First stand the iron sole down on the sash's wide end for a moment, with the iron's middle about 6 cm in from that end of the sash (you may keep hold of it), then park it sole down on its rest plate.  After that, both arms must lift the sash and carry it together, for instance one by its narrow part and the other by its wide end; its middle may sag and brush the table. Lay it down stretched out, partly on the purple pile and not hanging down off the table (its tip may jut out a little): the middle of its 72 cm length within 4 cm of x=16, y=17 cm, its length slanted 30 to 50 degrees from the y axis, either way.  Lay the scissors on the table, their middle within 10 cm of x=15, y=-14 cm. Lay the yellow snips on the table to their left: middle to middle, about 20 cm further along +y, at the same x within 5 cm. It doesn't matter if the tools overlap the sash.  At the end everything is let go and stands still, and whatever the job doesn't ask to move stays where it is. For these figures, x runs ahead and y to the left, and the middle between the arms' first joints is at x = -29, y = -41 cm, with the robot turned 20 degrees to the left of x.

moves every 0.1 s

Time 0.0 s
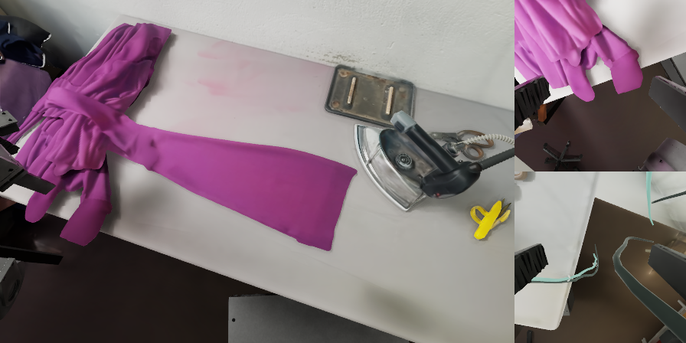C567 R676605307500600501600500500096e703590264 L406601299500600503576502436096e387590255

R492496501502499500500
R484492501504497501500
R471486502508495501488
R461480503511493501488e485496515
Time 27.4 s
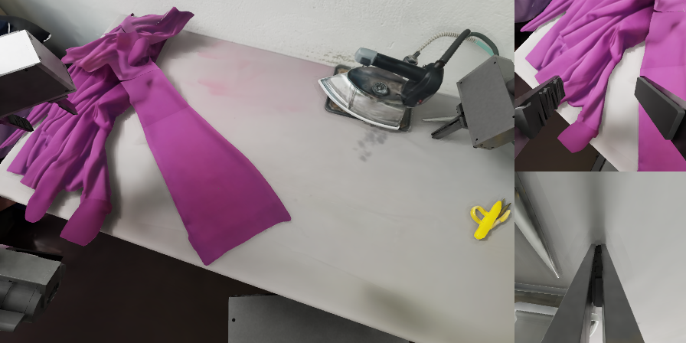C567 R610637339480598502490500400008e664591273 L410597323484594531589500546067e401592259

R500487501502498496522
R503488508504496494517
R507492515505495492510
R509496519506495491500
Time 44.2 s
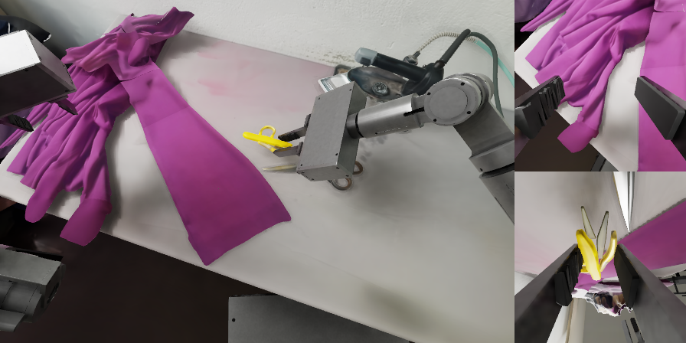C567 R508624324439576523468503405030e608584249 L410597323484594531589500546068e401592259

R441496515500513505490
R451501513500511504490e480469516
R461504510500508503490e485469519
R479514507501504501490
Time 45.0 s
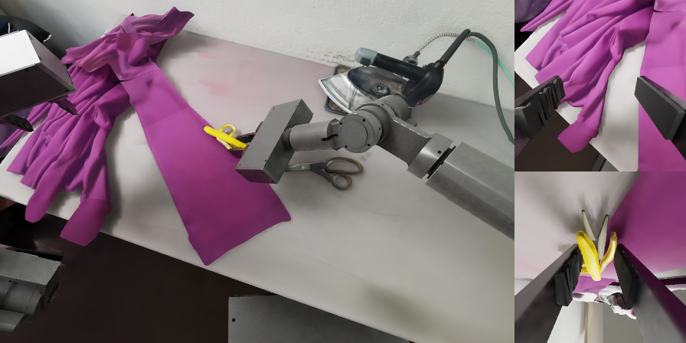C567 R487635329439572533453501412033e599568257 L410597323484594531589500546068e401592259

R501502500500501500515
R500500500500500500508
hold
hold
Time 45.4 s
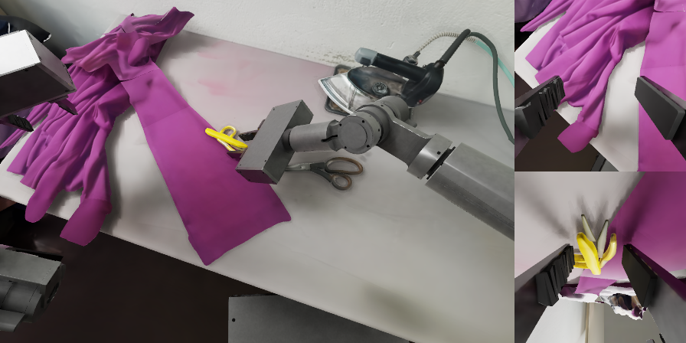C567 R487635329439572533453501412045e599568256 L410597323484594531589500546068e401592259

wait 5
R502491498
R504482497
R510471495500500501504
R516462492
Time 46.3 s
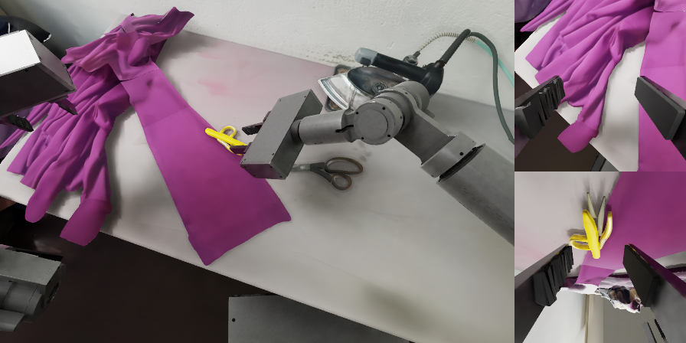C567 R491624328439572533453500412048e601574251 L410597323484594531589500546068e401592259

R528462484500501500524
R538463478500501500523
R536471479500500500522
R532476482500500500518
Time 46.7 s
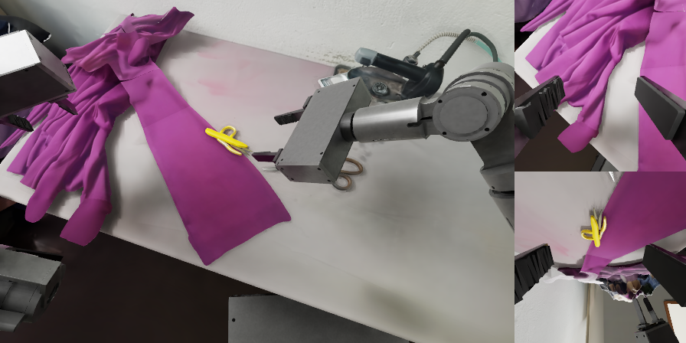C567 R506609319439572533453500412087e605584242 L410597323484594531589500546068e401592259

R523483488500500500511
R515489492500500500507
R507494496
hold
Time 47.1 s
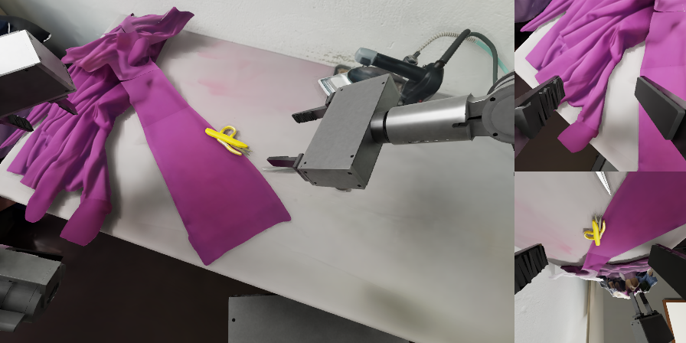C567 R512605316439572533453500412096e607587239 L410597323484594531589500546068e401592259

hold
hold
hold
hold
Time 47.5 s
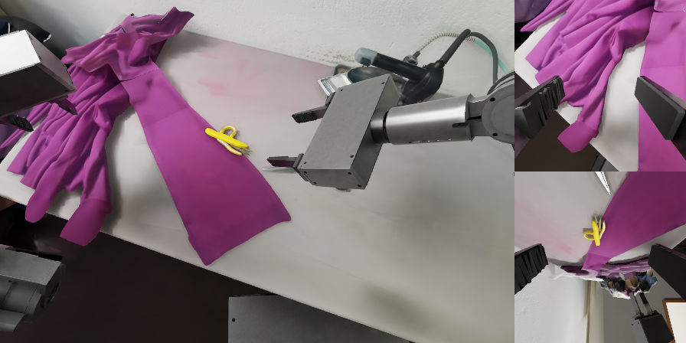C567 R512605316439572533453500412096e607587239 L410597323484594531589500546068e401592259

hold
hold
hold
hold
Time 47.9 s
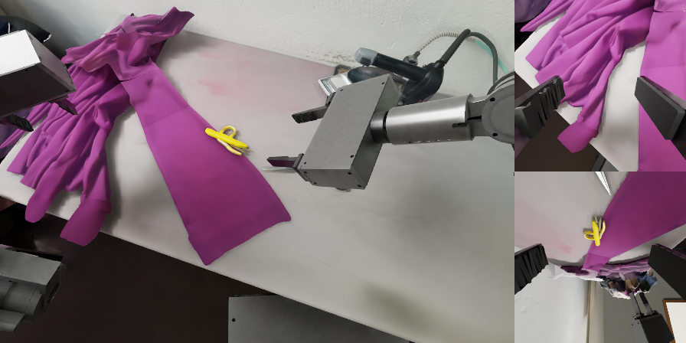C567 R512605316439572533453500412096e607587239 L410597323484594531589500546068e401592259

hold
hold
hold
hold
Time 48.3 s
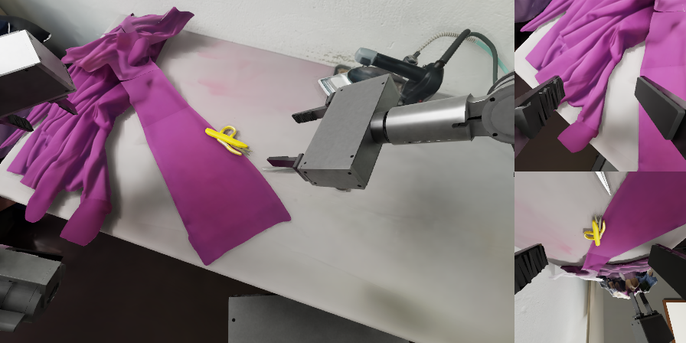C567 R512605316439572533453500412096e607587239 L410597323484594531589500546068e401592259

done
